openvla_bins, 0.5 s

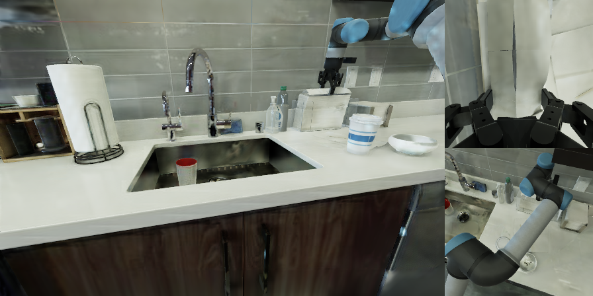R 530 -289 908, 1 88 47, 17 46 -87, 64. Camera 239, -4 -94 -33

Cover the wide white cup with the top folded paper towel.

128 120 125 128 128 128 192
